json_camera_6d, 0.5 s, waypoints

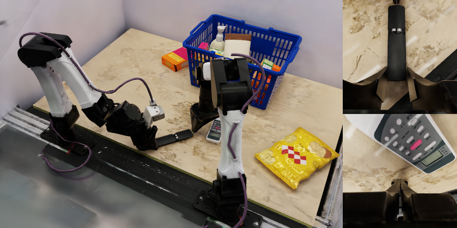R 90 53 1311, 0 75 66, 35 62 -70, 3. L -62 97 1269, 76 22 61, 37 64 -68, 38. Camera 950, 0 -74 -68
{"right": {"position": [0.090, 0.053, 1.311], "rotation": [0.937, -0.231, 0.263, 0.350, 0.620, -0.702], "gripper": 0.003}, "left": {"position": [-0.062, 0.097, 1.269], "rotation": [0.537, -0.741, -0.403, 0.367, 0.635, -0.680], "gripper": 0.038}}

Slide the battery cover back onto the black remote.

{"right": {"position": [0.055, 0.072, 1.299], "rotation": [0.923, -0.182, 0.339, 0.380, 0.576, -0.724], "gripper": 0.002}, "left": {"position": [-0.062, 0.097, 1.269], "rotation": [0.536, -0.742, -0.403, 0.367, 0.635, -0.680], "gripper": 0.000}}
